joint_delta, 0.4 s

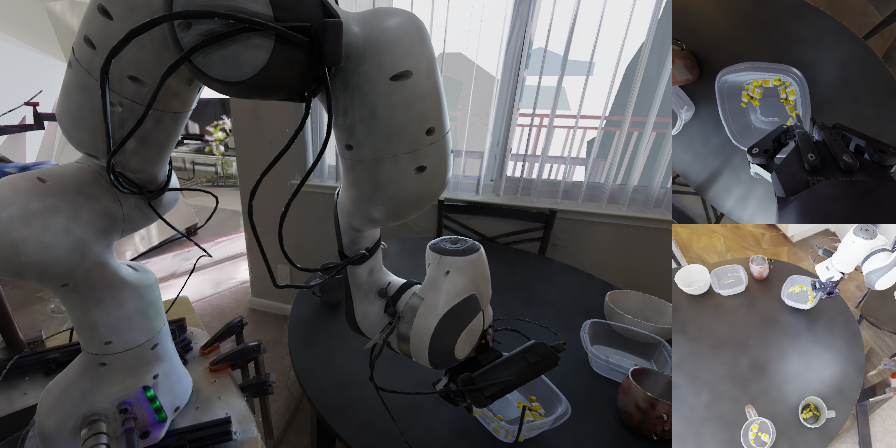R joints -53 40 13 -127 -55 178 -62, 487 -284 72, 25 -8 -96, -93 26 -26, 17. Camera 21 -518 611, 53 76 -38, 82 -57 1

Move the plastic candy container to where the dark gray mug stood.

R489539497535497507485483
